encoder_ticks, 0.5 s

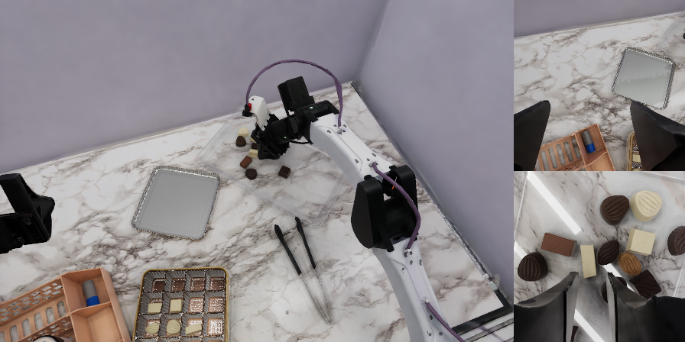R joints 4 155 142 -44 -33 -38, 608 -197 34, 43 57 -70, 78 -63 -3, 29. L joints -6 84 88 -29 5 2, 434 252 336, 89 -18 -42, -19 -98 1, 87. Camera 122 -9 765, 50 -18 -85, -33 -94 0
2094,3810,3659,1549,1677,1615,29,1977,3009,3054,1723,2106,2069,87

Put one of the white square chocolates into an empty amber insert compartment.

2103,3808,3654,1562,1688,1632,29,1977,3009,3054,1723,2106,2069,87
